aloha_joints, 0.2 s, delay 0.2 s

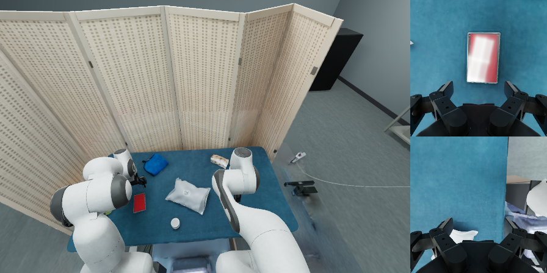R joints 1 -39 1 -154 0 111 45, 323 -241 297, -4 -2 -100, -100 -4 4, 85. L joints 2 15 13 -131 -6 132 138, 455 368 87, -22 -9 -97, -30 96 -2, 85. Camera -83 -70 1144, 70 -2 -71, -2 -100 1
[0.031, 0.257, 0.224, -2.285, -0.108, 2.298, 2.401, 1.00, 0.019, -0.689, 0.018, -2.679, -0.007, 1.943, 0.785, 1.00]

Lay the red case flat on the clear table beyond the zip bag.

[0.030, 0.300, 0.224, -2.334, -0.091, 2.398, 2.427, 1.00, 0.019, -0.689, 0.018, -2.679, -0.007, 1.943, 0.785, 1.00]
